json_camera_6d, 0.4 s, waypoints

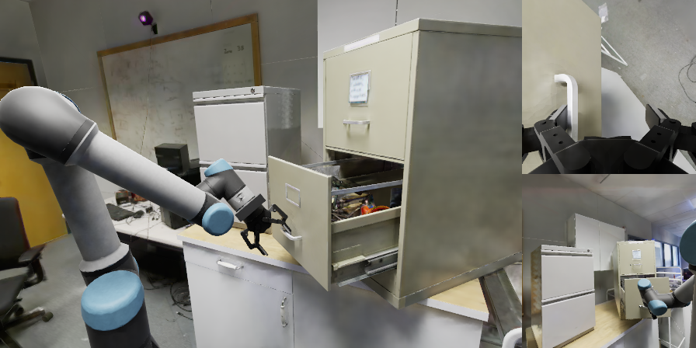R 50 207 822, 63 77 5, -76 63 -17, 85. Camera 594, -5 -97 -23
{"arm": {"position": [0.050, 0.207, 0.822], "rotation": [0.163, -0.068, -0.984, -0.759, 0.629, -0.169], "gripper": 0.085}}

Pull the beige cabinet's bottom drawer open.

{"arm": {"position": [0.022, 0.211, 0.812], "rotation": [0.163, -0.069, -0.984, -0.760, 0.627, -0.170], "gripper": 0.085}}
